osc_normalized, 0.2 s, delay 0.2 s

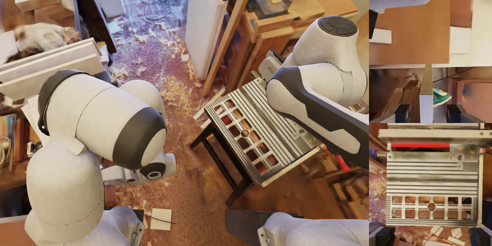R 400 -215 266, -1 -1 -100, -84 -55 1, 77. L 147 378 47, -29 96 0, -1 0 100, 36. Camera 72 62 852, 37 2 -93, 4 -100 0

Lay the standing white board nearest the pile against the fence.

[0.000, 0.000, 0.000, 0.000, 0.000, 0.000, -1.00, 0.249, -0.025, 0.097, -0.102, -0.110, 0.155, 0.03]
